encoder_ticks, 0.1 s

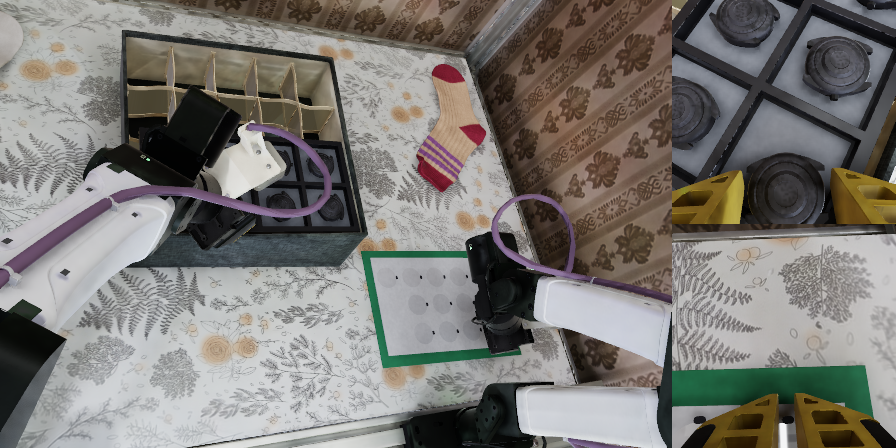R joints -5 79 20 -28 43 85, 149 -433 18, -2 -69 -72, -100 3 0, 6. L joints -34 94 59 -19 16 22, 317 38 114, 32 -55 -77, -87 -49 -1, 39. Camera 2 197 723, 39 -41 -82, -18 -91 38
1996,2944,2278,1728,2537,3019,6,1665,3116,2719,1837,2231,2298,39

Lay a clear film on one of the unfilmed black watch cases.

1998,2922,2285,1715,2550,3021,0,1663,3093,2738,1866,2240,2319,26
